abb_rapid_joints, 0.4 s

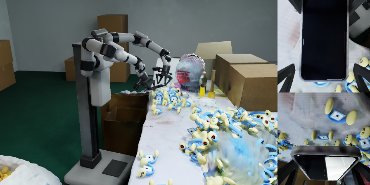R joints -88 31 -89 -117 -77 -34 -36, 359 79 216, 43 30 -85, -77 62 -17, 79. L joints -78 56 -79 -88 16 -25 -70, 419 159 238, -15 -39 -91, -78 61 -13, 89. Camera 881 -1586 820, -33 88 -34, 94 35 0
T_ROB_R: MoveAbsJ [-88.0,30.9,-88.9,-116.8,-76.8,-34.2,-36.1], vmax, fine, tool0;
T_ROB_R: g_MoveTo 78.6;
T_ROB_L: MoveAbsJ [-78.4,56.5,-78.5,-87.9,16.3,-24.7,-70.0], vmax, fine, tool0;
T_ROB_L: g_MoveTo 89.2;

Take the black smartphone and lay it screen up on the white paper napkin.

T_ROB_R: g_MoveTo 38.1;
T_ROB_L: MoveAbsJ [-77.6,55.7,-79.2,-88.8,15.6,-24.8,-68.7], vmax, fine, tool0;
T_ROB_L: g_MoveTo 90.0;
